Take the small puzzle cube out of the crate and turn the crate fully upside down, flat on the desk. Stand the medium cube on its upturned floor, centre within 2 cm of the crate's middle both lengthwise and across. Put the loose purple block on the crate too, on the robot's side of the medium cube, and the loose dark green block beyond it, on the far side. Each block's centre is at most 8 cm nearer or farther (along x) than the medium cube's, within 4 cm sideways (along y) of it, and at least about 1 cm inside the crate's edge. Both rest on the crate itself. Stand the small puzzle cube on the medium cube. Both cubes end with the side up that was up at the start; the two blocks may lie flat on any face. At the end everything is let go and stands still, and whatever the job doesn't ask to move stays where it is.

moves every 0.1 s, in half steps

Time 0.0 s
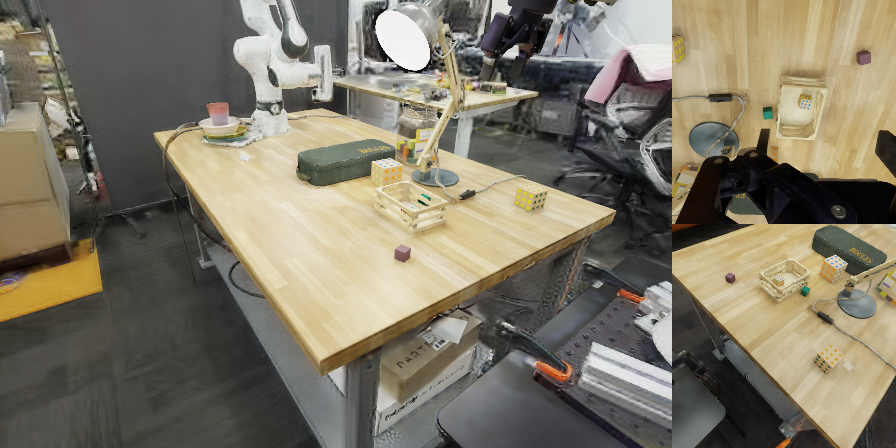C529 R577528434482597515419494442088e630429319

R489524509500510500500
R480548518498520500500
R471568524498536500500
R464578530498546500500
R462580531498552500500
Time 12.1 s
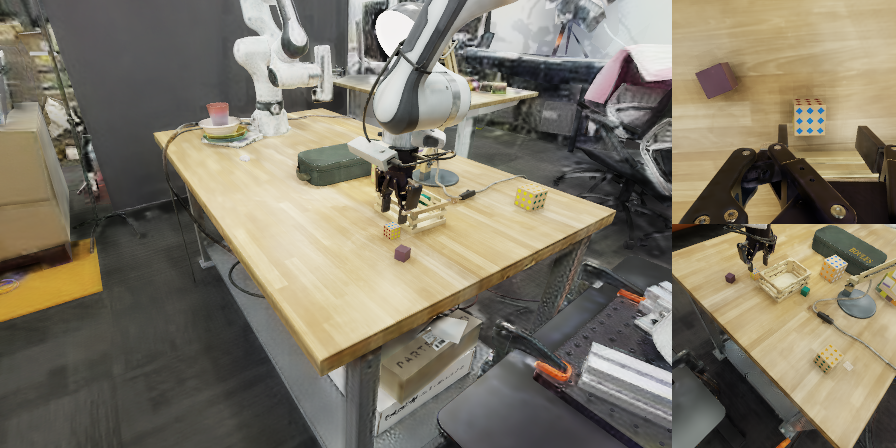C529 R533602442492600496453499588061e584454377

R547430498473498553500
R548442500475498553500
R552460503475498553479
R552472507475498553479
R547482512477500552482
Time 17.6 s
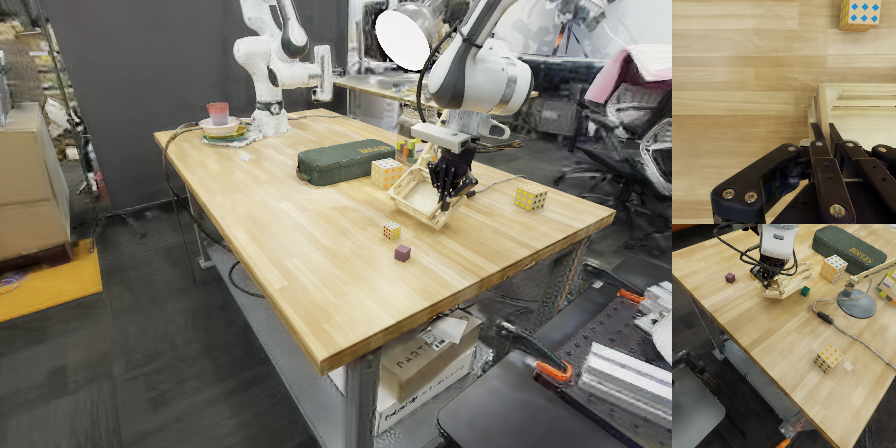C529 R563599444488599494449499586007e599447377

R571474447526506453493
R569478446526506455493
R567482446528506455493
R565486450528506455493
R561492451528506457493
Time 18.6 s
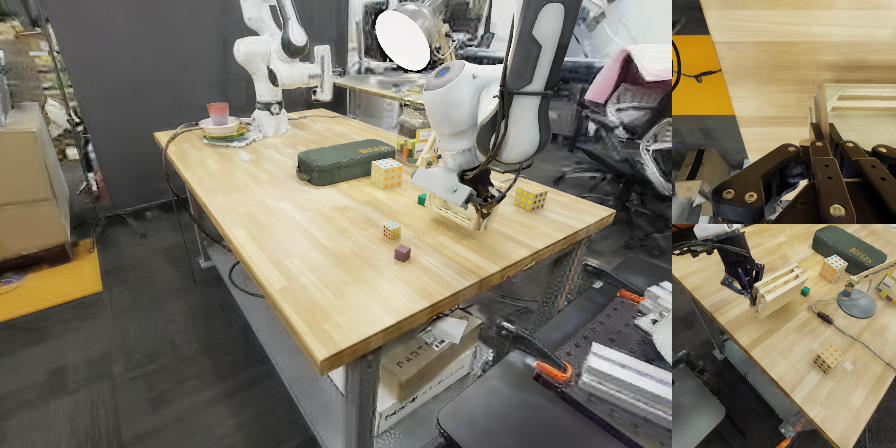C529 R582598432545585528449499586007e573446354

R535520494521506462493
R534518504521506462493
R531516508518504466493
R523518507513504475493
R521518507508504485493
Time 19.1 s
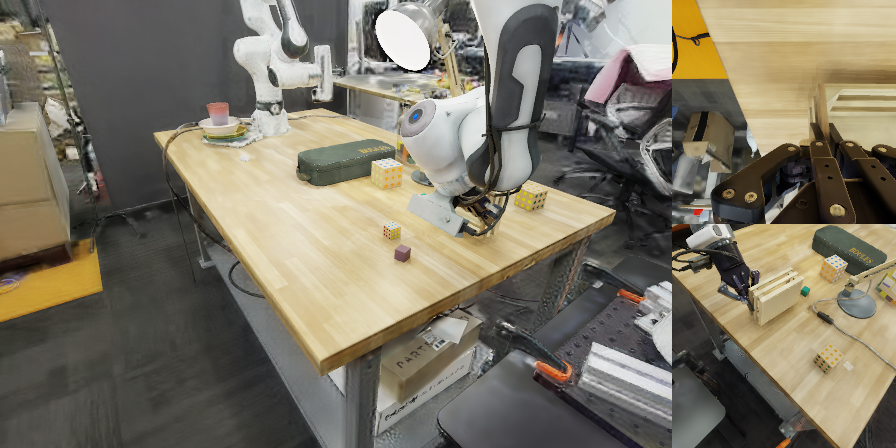C529 R585601431558573535449499586007e561454349

R521514507505504491493
R520514503503506494493
R516516498501506496493
R515514496
R513512494
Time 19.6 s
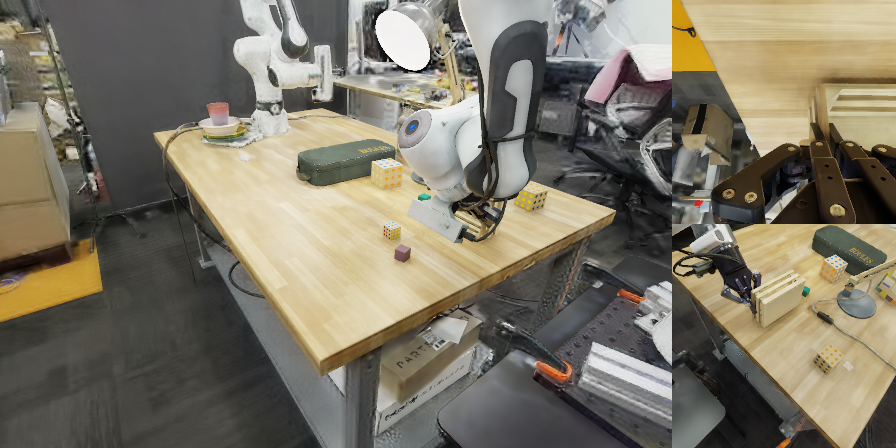C529 R586602433560571537449499586007e558458348

R511512491
R511510491
R511510491
R509506495
R506502497
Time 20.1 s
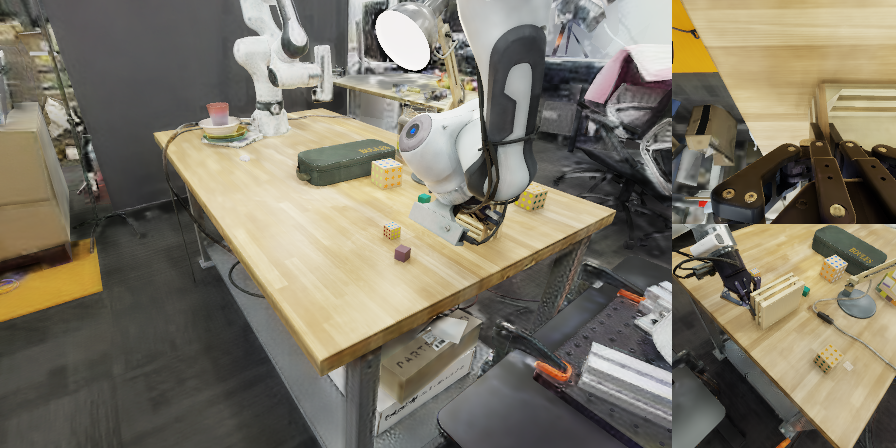C529 R587604432561571536450499587007e557458349

hold
hold
hold
hold
hold
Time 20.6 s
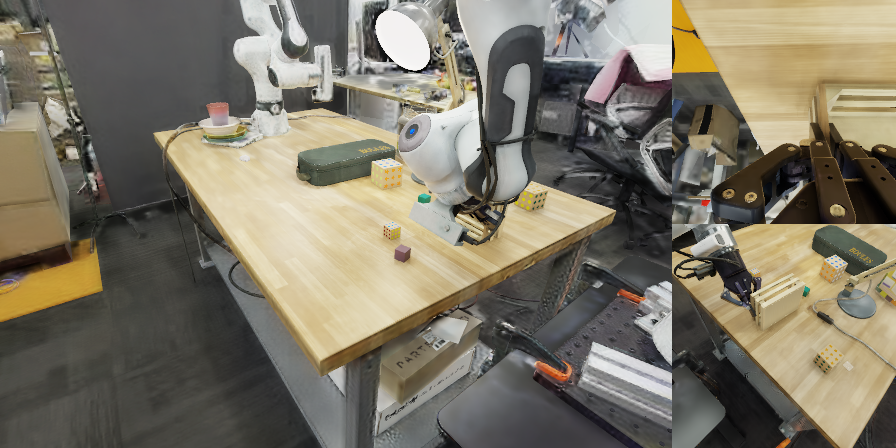C529 R587604432562571535451500587007e558458350

hold
R500498498500498500531
R500498498500498500531
R481488490496492501529
R464478479492486501520
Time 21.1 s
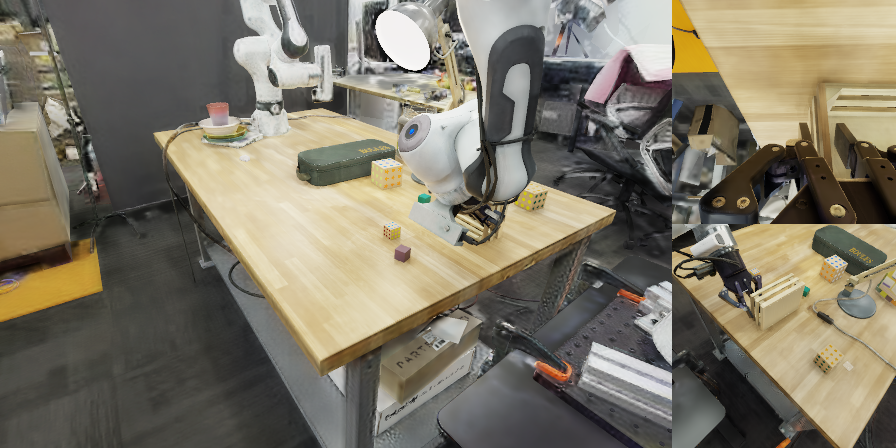C529 R586604432561571535450500587031e558458350

R453470474485472504511
R451462472479462505500
R459454473473454509500
R467448476470452510500
R473444478468452512500
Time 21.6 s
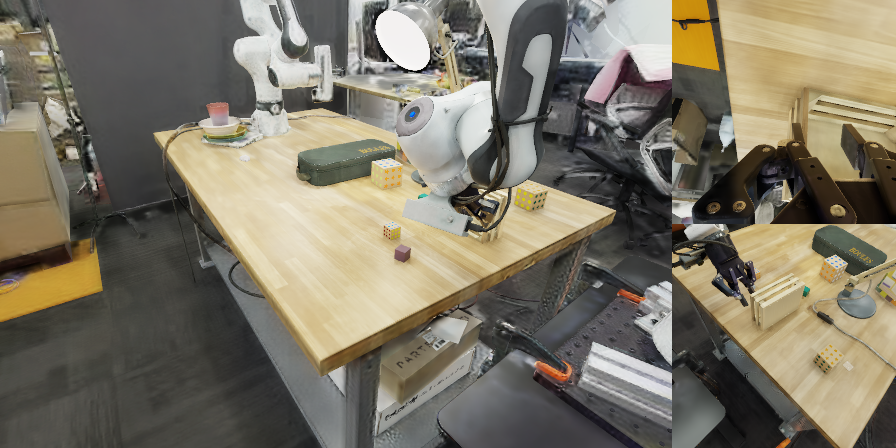C529 R578599430552576540432509573038e564450347

R475442479468450512500
R476442481468450514500
R480444483468450514500
R485444490468450514500
R489442495468450514500
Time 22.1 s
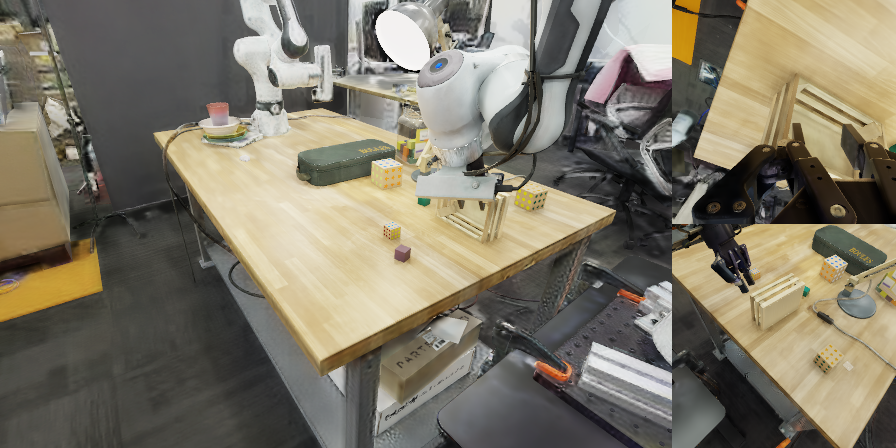C529 R573589430538584538414517548038e580439348

R494444501468448516500
R495444505470448516500
R499450510470450516500
R498458514470450514500
R499470520470450514540
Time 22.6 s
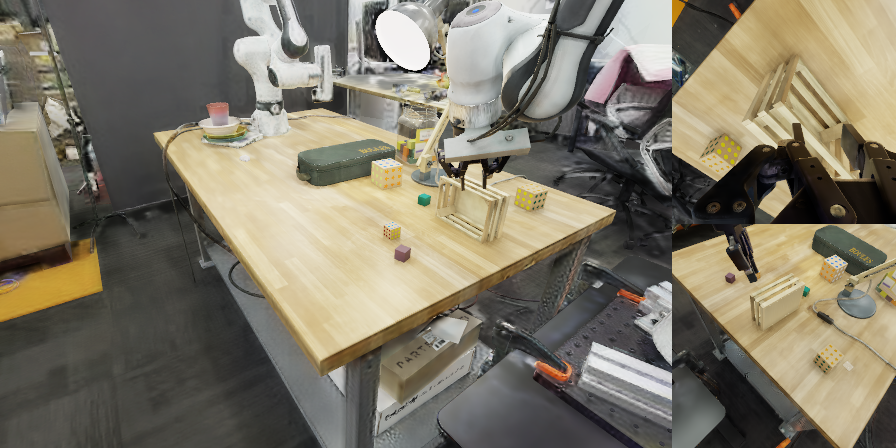C529 R574580434522593530403518518039e596433350

R500480528472448513540
R506490535474448513540
R509498543476448511539
R512502550476448511529
R515508556479448509520
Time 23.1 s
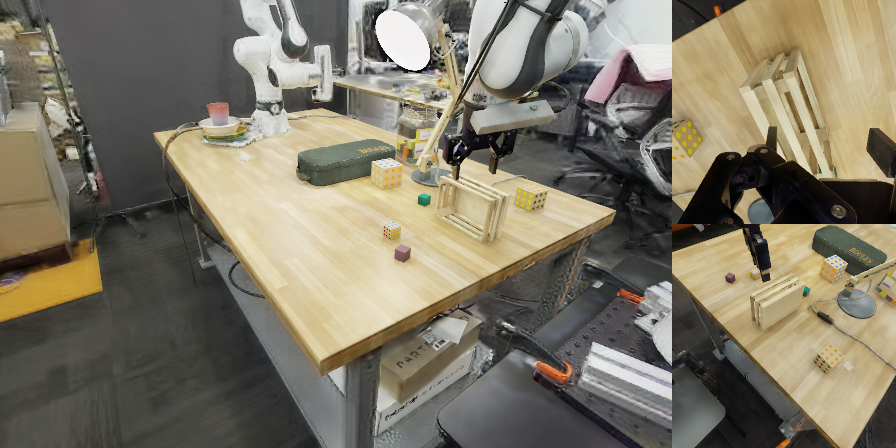C529 R575577440507598516401509485081e601433352

R519518555479452505511
R518524551481456504500
R514528544484462502500
R512530536486470500500
R510530530490476499500
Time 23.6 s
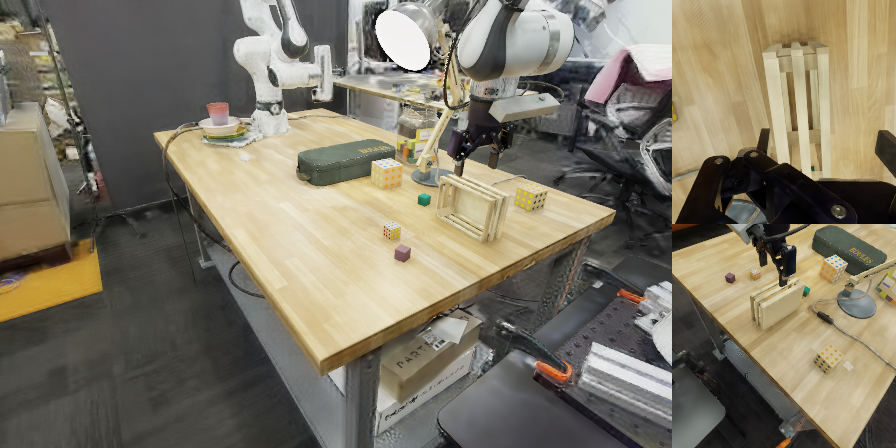C529 R578579446500600506408502462088e599436359

R509528525492480499500
R509528523492482499500
R511526522492484501500
R511526522494486501500
R510522519496490499500
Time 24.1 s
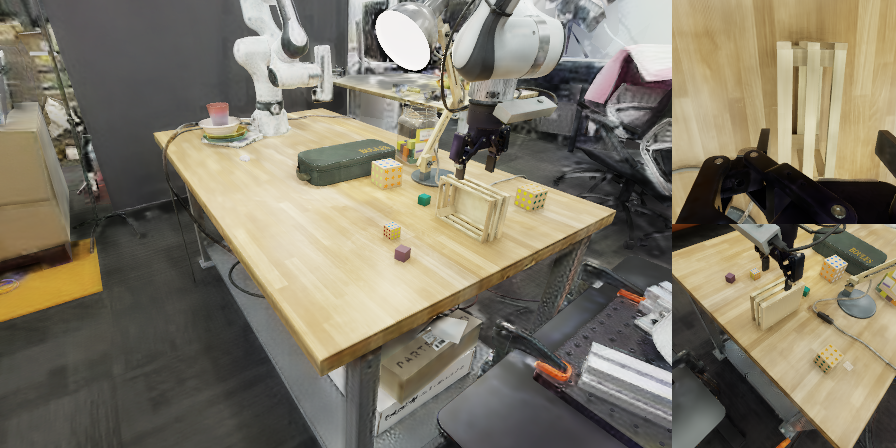C529 R579582448499600500412499453088e598438363

R508518517498494500500
R504514513
R505510511
R505510511
R507508511
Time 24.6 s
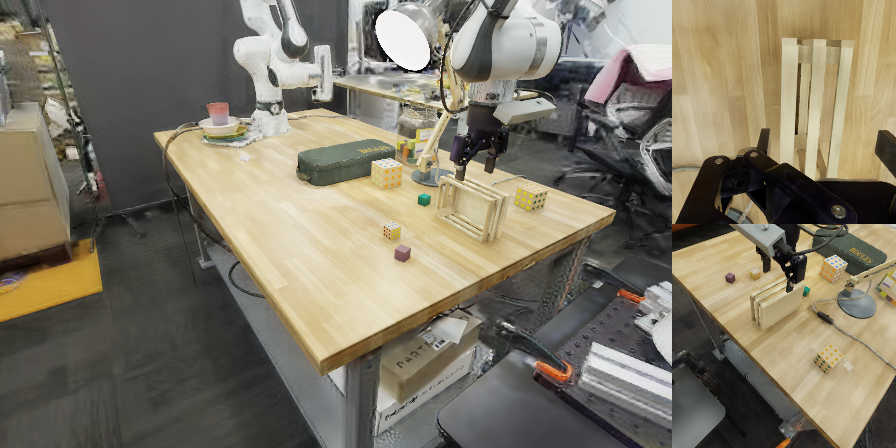C529 R580583449498600500413498451088e597439364

R505508509
R505508507
R501504504
hold
hold
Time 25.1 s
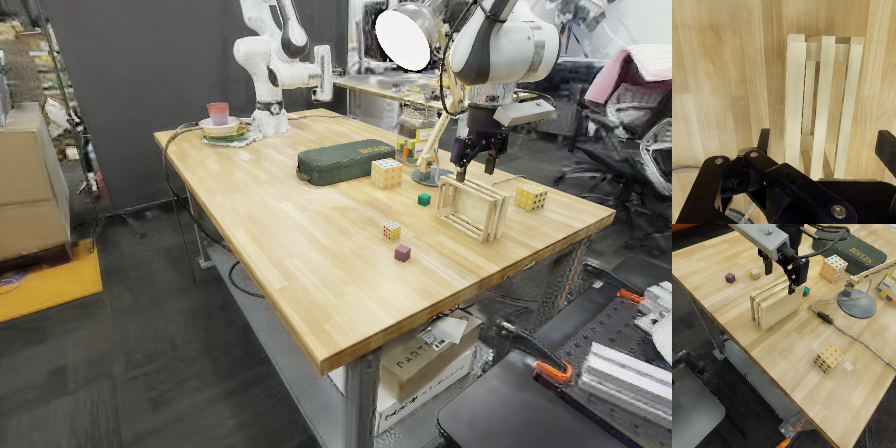C529 R580584450499600500413499451088e597440366

hold
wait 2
R500514502
R497530506500502500500
R499548506
R501560510
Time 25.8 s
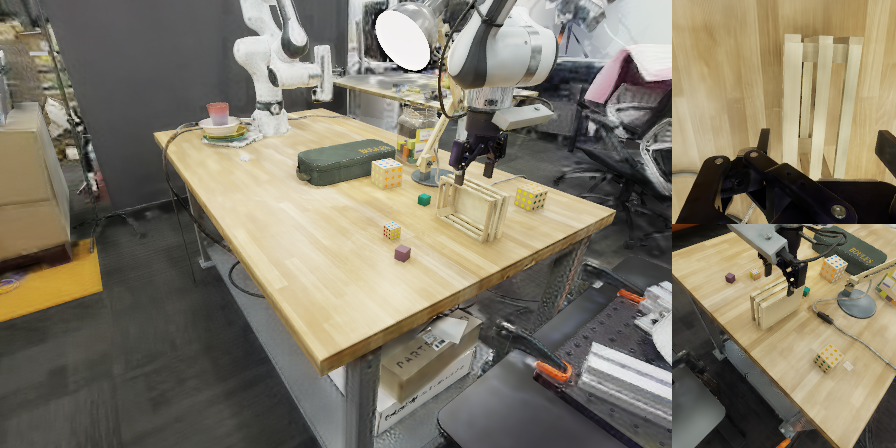C529 R580588449498600498412498452088e596441367

R503556508
R503548508
R501532508
R501518508
R501508508
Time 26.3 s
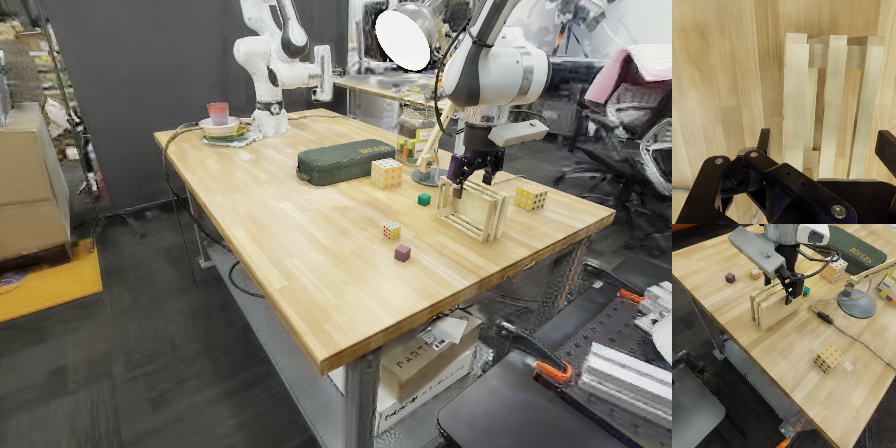C529 R580595449499600498412498452088e593445372

R501502508
R501502506504500499460
R501502506504500499460
R501502504504500499460
R500502500502500498460
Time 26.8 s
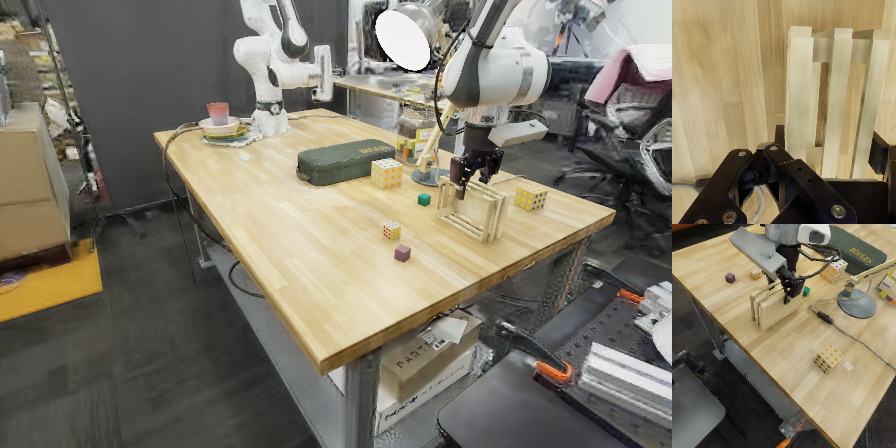C529 R580595450499600500412499452062e593445372

R500502498502500500460
R501502496500500500460
R501502496500500500460
R501502496500500500460
R501502496
R501502496
R501502496
R501502496
R501502496
R501502496
R501502496
R501502496
R503490494506500487490
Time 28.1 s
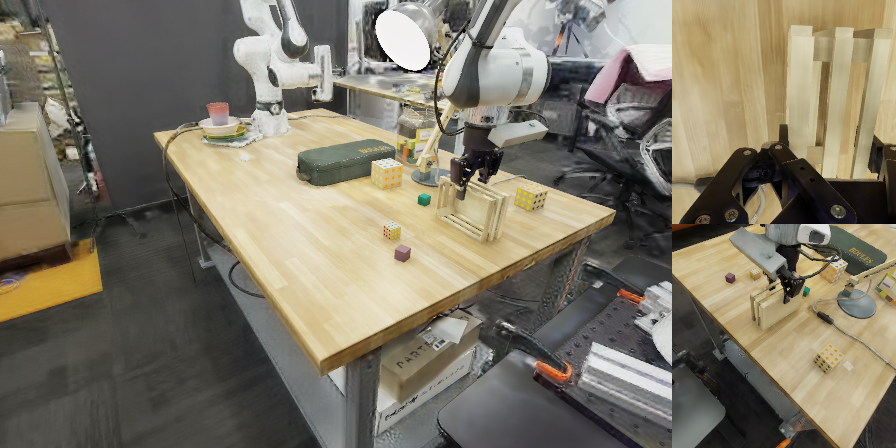C529 R580595451499600500412499452060e592445371

R505476495513500475490
R503470492519502464490
R499468492524502457490
R495470491526504455490
R497476494528504453490
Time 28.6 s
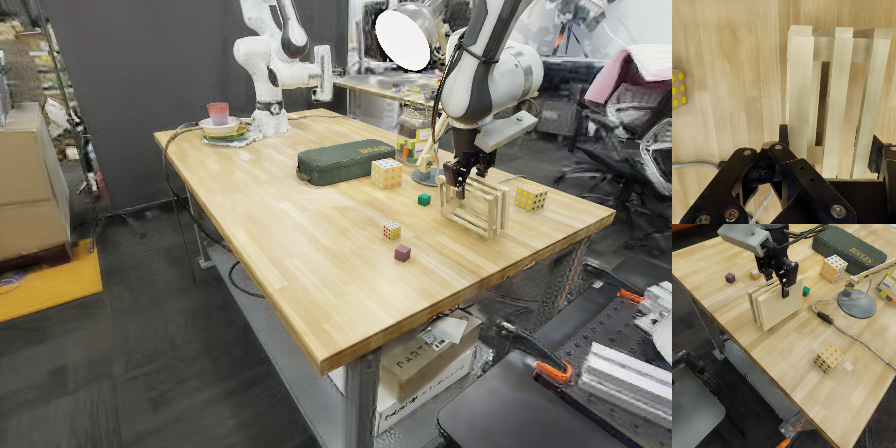C529 R579591449522597512416525452060e582445363

R498484498528504451490
R502490500531504449490
R503496504531506448490
R503496506531506446490
R500496512531504444490
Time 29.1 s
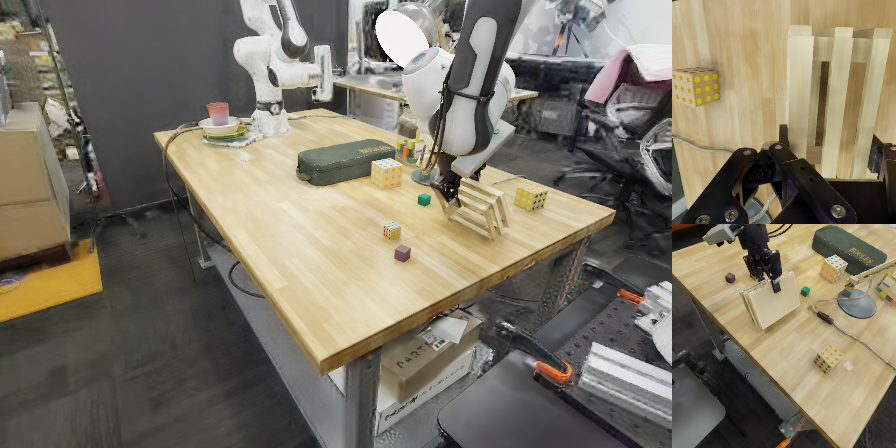C529 R577593445547584526427554458060e564452351

R496494518534504442490
R491494521536504442490
R487496523538502440490
R489498525533502448490
R493502525530502455490
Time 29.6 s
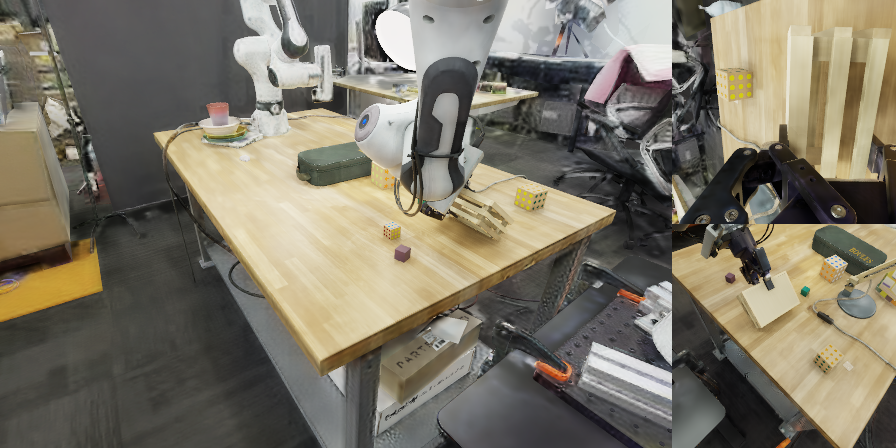C529 R574596443569562537447579468060e548469340

R497502526522502471490
R499502524516502482490
R499500522509502489490
R498500518507504495490
R498500514504504497490
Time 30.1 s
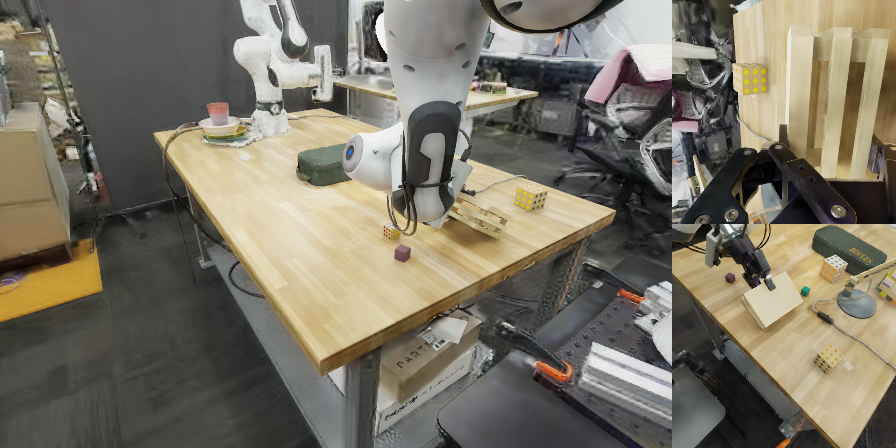C529 R574597445574552542455585473059e543478336

R498502512504504499490
R499502510504504499490
R499502510
R499508510504504499518
R501512510504504499518
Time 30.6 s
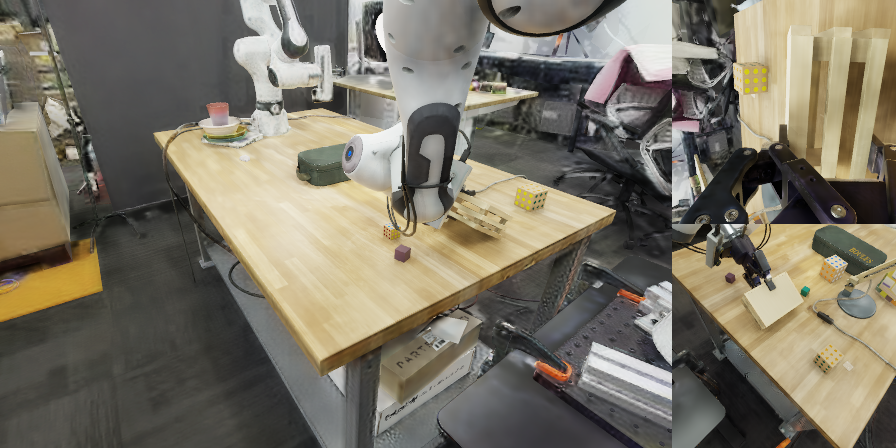C529 R574598445575552542456586473062e542479337

R499520510504504499518
R499524510504504499511
R493518511506504501500
R487512508506504501500
R479506505506504501500
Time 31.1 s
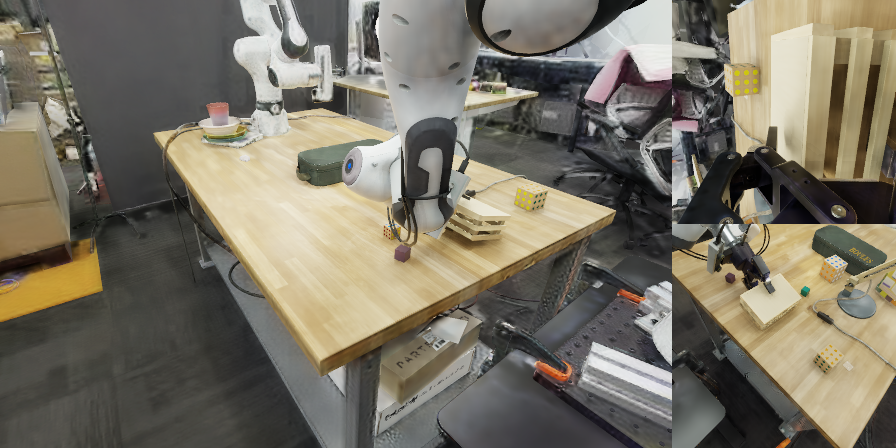C529 R574603445575551542457586473076e541482338

R474500501504504501500
R470496496504506501500
R470492494504506501500
R474486495506508499500
R477482493506508499500
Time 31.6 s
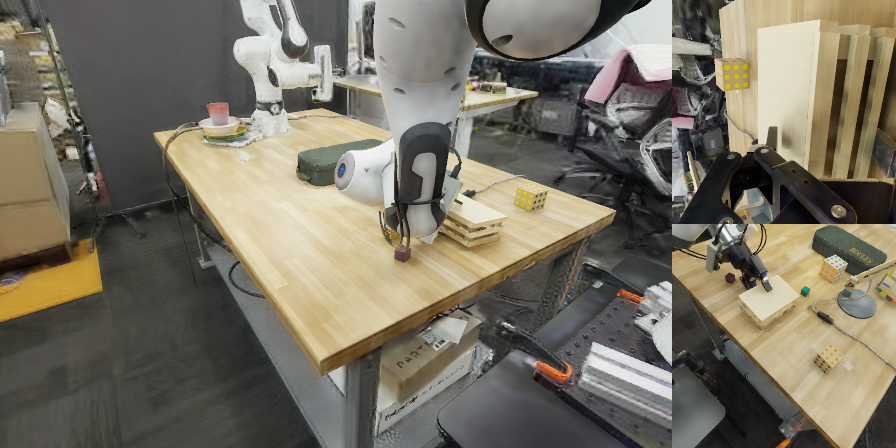C529 R569605443574552543456585472076e541483337

R479480493506508499500
R479478491504508497500
R479476489504508497500
R483476492504506497500
R487476492504506499500
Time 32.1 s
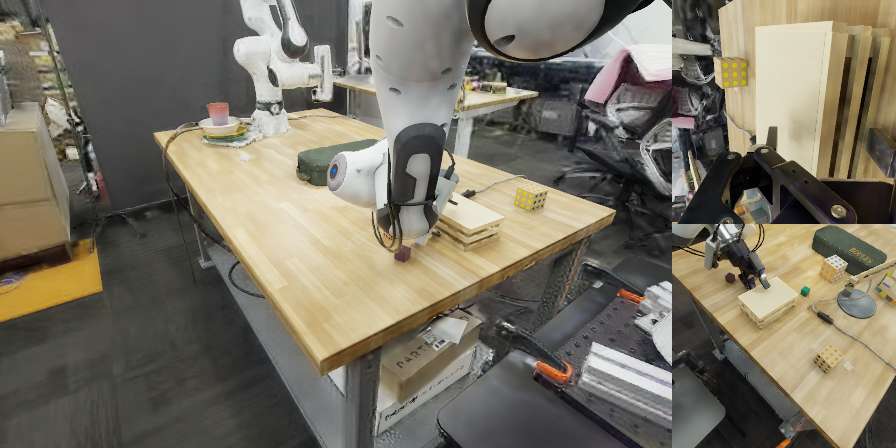C529 R566605442574552543456585472076e541483337

R493478495504506499500
R497478496504508499500
R497478496504508499500
R497478496504508499500
R496480498504506499500
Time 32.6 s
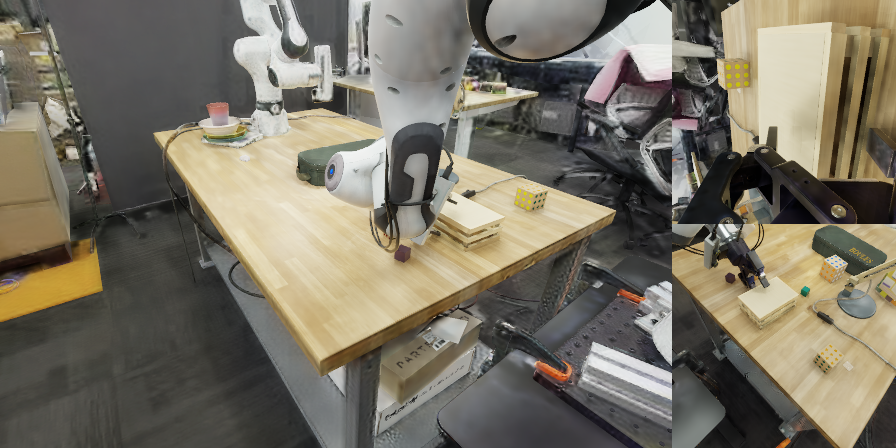C529 R566604442575551542456586474076e541483337

R496484498
R498490498
R500494498
hold
hold
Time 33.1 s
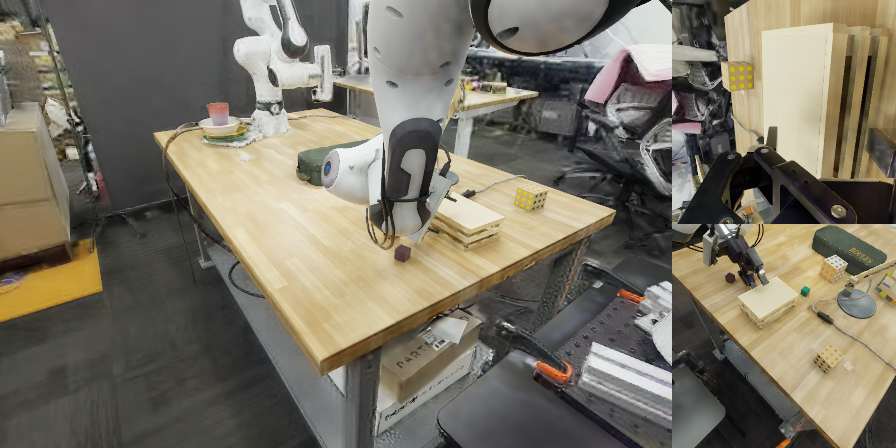C529 R565602442576551541456586476076e542481336

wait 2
R493484493495496505500
R482470484490494513500
R469472472481490524500
R460478463472484533500
R457488456465482538500
R457494454462480542500
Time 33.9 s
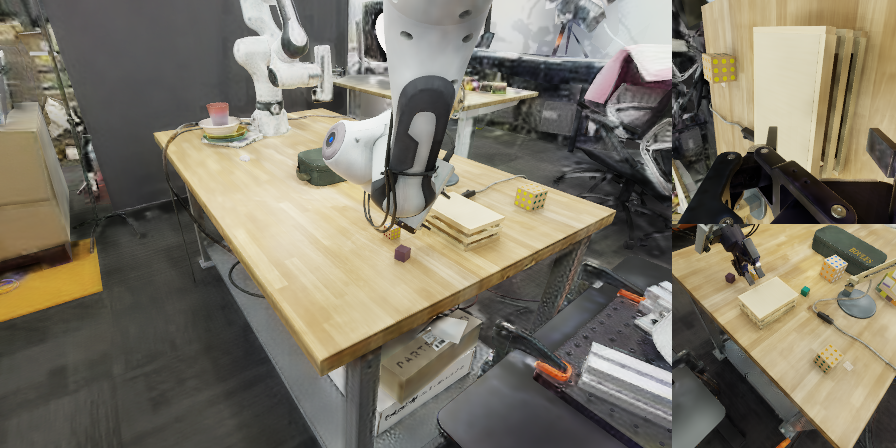C529 R559598438565564540446577465076e547470336

R458502452460480541500
R456508452460482543500
R454512452460482543481
R452512453460482545481
R450510453462480546483
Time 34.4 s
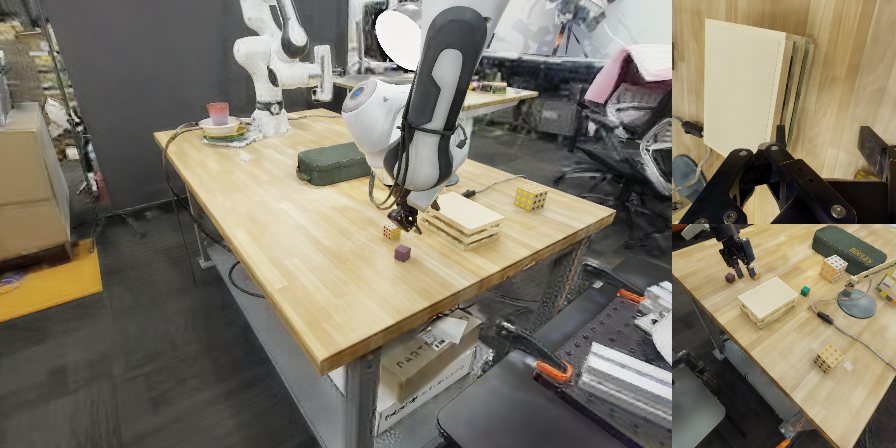C529 R551600430544585529435553445060e558456343

R449508455464480546493
R451508457464480544500
R451508457466480544500
R454506462468480542500
R460506467473482539500
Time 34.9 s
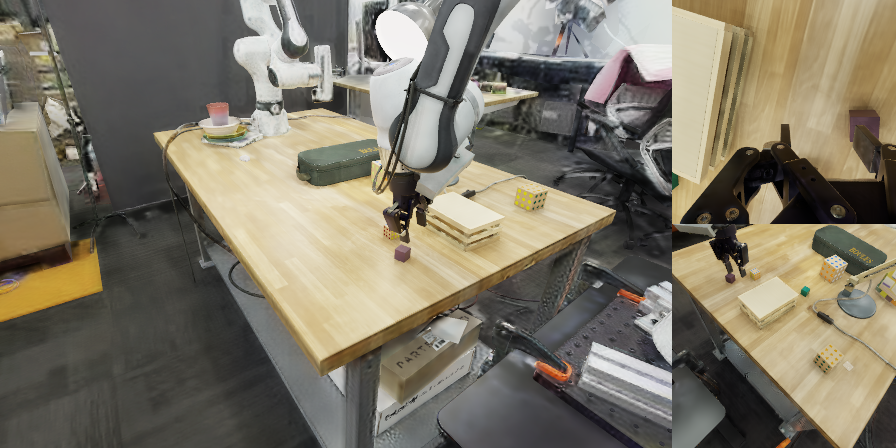C529 R541603422518598512431522431057e570449354

R469504474478484531500
R476506481485486524500
R482510486490488519500
R484512486492490515500
R488514486494492513500
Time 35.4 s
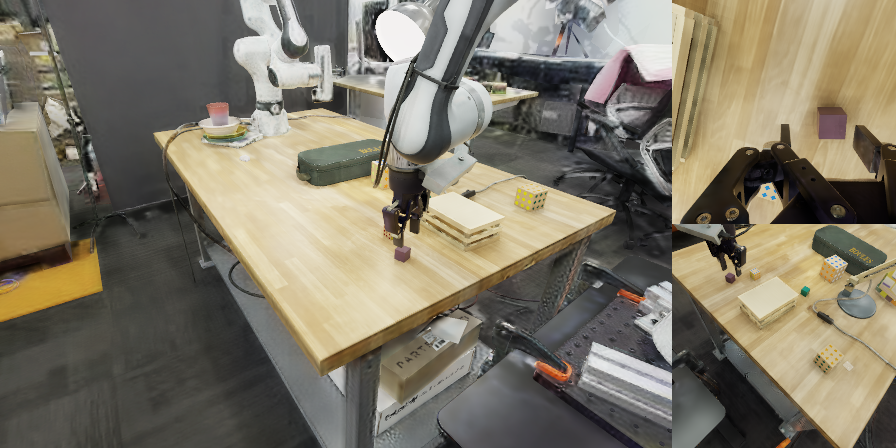C529 R537604418506600503434506425057e576447361

R487514488494492513500
R489516491494492513500
R495514495497494510500
R498512502499496508500
R499510504501496506500
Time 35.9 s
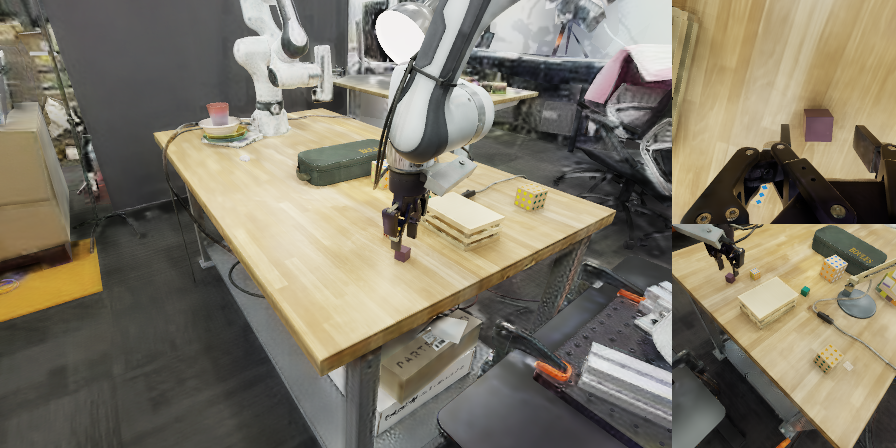C529 R536605415501600499435500424057e578447363

R499510504
R499510504
R499508504
R501508504
R501508504
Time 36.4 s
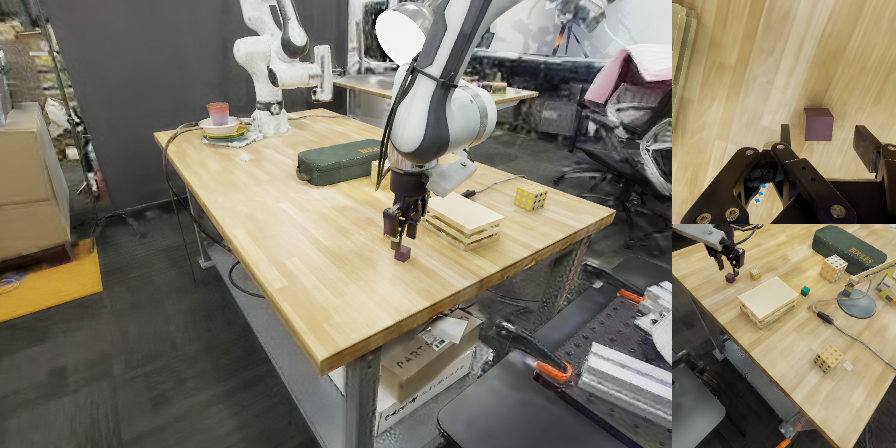C529 R536605416499600500436499423057e578447364

R499508504
R498506502
R498504502
hold
hold
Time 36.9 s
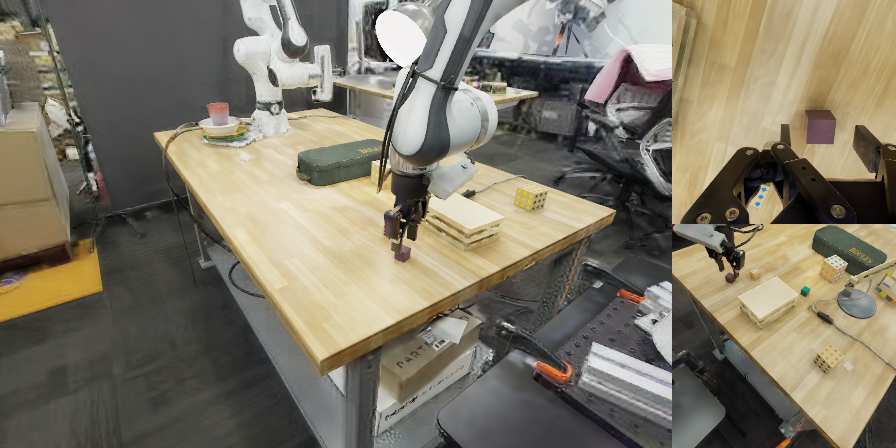C529 R536606416499600500436499423057e578448365

hold
hold
hold
hold
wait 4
R496518499
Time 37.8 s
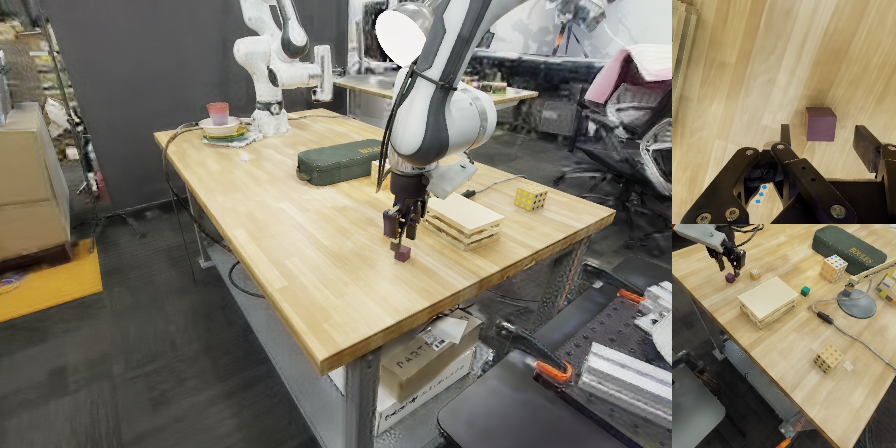C529 R535606416499600500436499423057e578448365

R492536501498500498500
R492542499
R494542499
R494530499
R496518499
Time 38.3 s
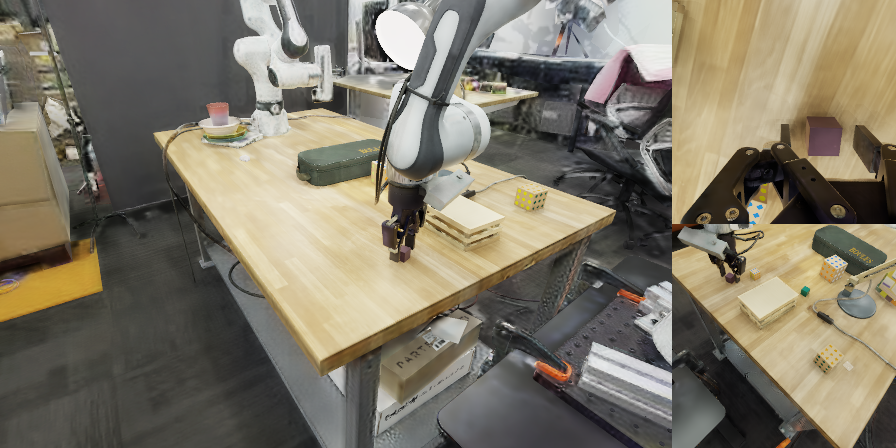C529 R535612416500600499436499423057e575452368

R496508501
R496502501
R496498501502500502460
R496498499502500502460
R496498499502500502460
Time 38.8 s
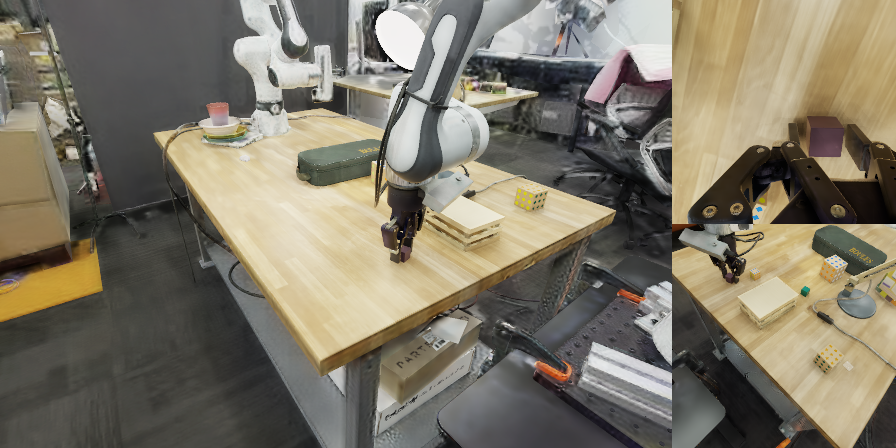C529 R535613416500600499436499423040e574453368

R498500498500500500460
R500500498500500500465
R502500498500500500474
R502500498500500500475
R502500498500500500475
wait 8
R520470505500504500490
R535442511500510500490
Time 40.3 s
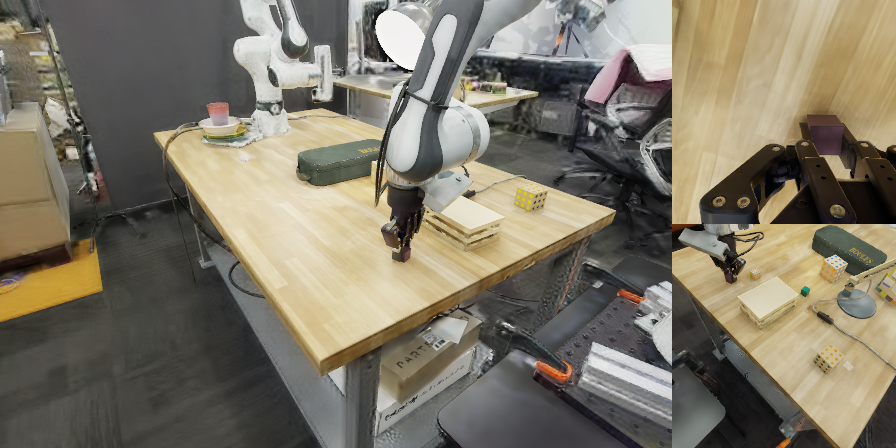C529 R535612416499600500436499423025e575452368

R556420517500516500490
R572404521500520500490
R580406518498522500490
R583414513496522499490
R583426511496522499490
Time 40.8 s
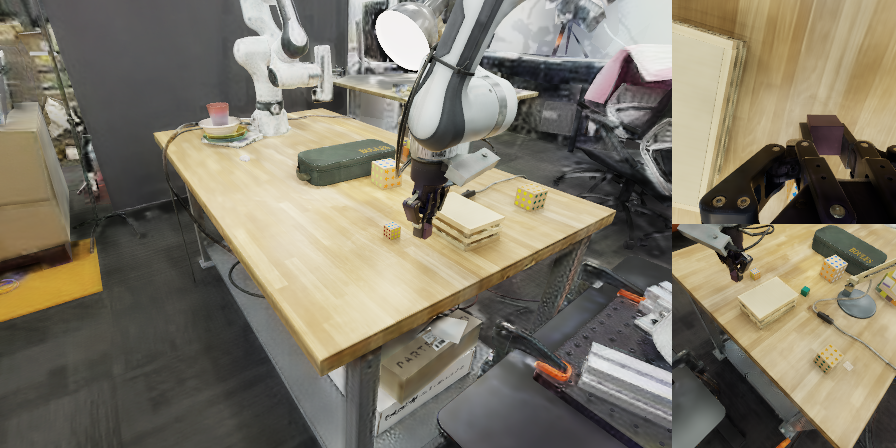C529 R548601422499600501428500431025e584444364

R583436511496522499490
R583444513498520500490
R583448515498520500490
R583452515496520499490
R585456517496520499490
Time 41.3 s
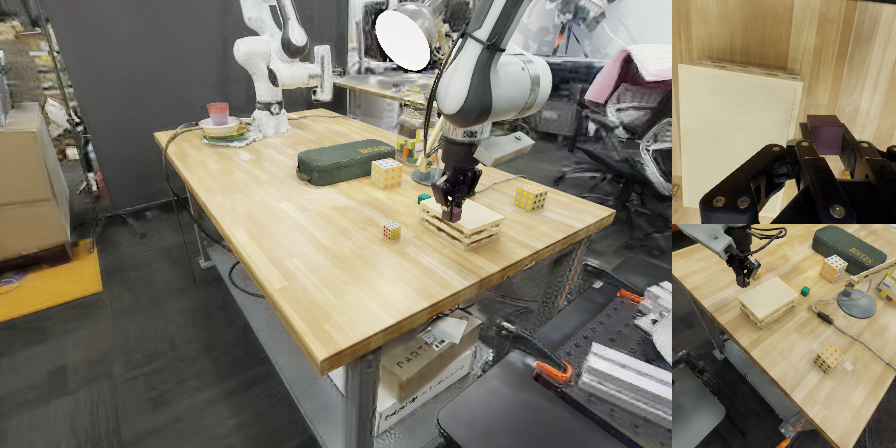C529 R564594427500600501419500441025e593439362

R582466519496518499490
R577474516498516500490
R559482512498512500490
R545492508498510502490
R533500506498506502490
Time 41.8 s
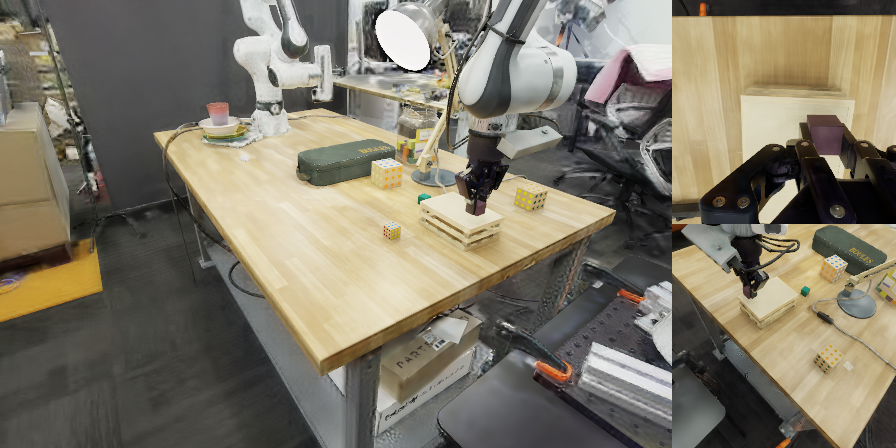C529 R577593430500600500414500449025e597437362

R527504508
R521508509500504502490
R517510510
R513510512500504500490
R507508509
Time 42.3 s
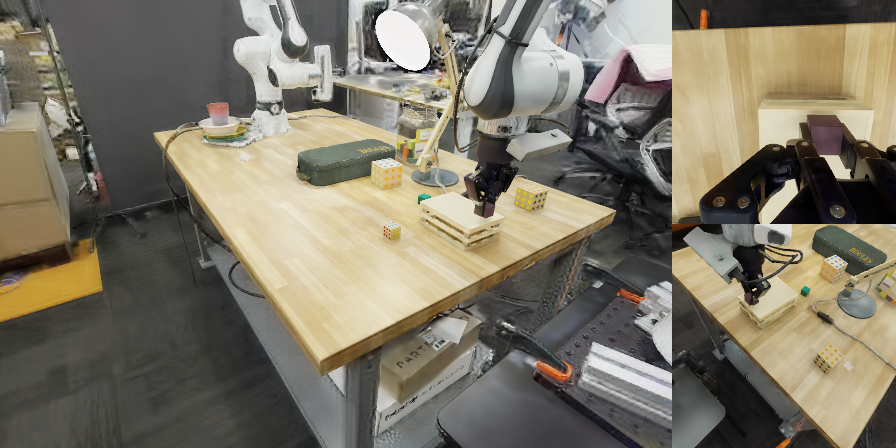C529 R581595430500600499413499452025e598438363

R500510512
R496512516
R493514519
R493510519
R493506519
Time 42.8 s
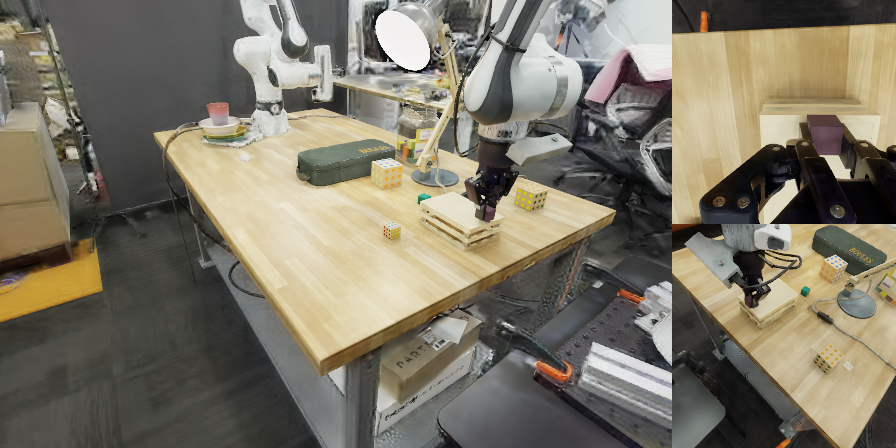C529 R582597430500600499412500452025e597439365

R492502519
R492500517
R492498517
R494498515
R497500510
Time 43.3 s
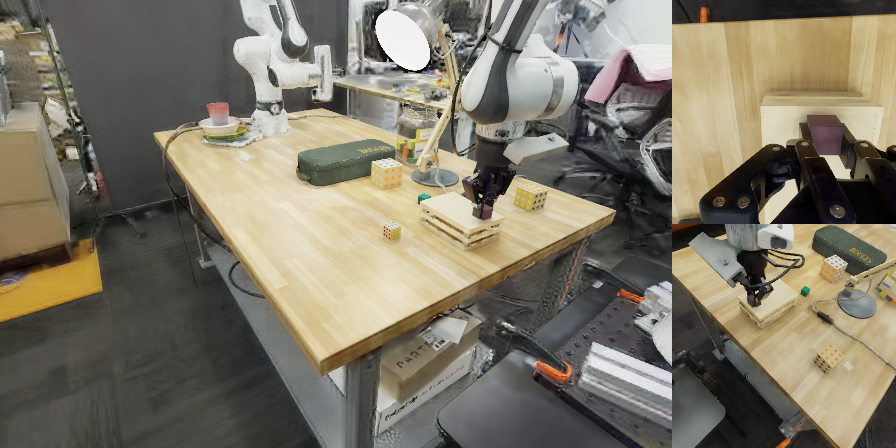C529 R581597432500600500412500452025e597440365

hold
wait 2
R501498496
R501498496
R501498496
R501498496
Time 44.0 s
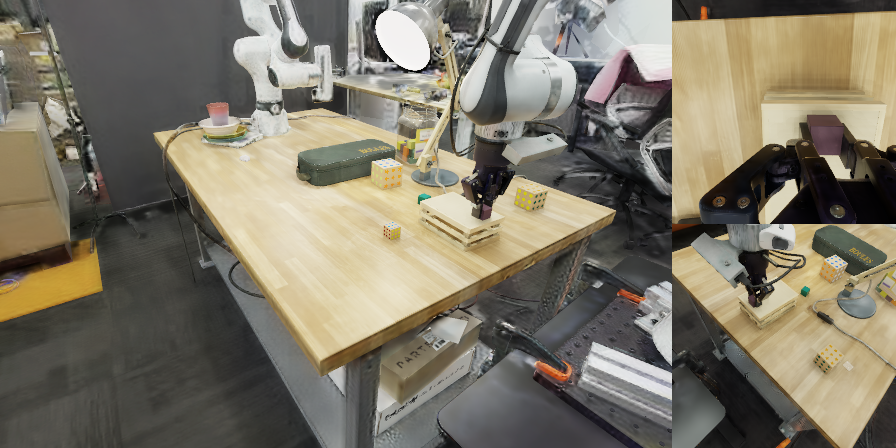C529 R581597432500600500412500452025e596440366

hold
hold
hold
hold
R500496500500500500531
R500496500500500500531
